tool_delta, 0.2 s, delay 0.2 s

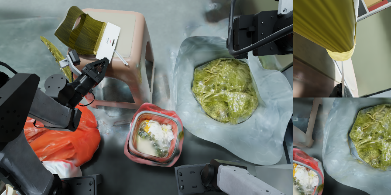R 214 300 224, -5 88 47, 100 0 10, 94. L -144 532 316, 56 8 82, 44 -88 -21, 1. Camera 1011, 0 95 33, 100 1 0

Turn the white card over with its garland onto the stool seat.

R500500500500500500500 L504500495498498500499
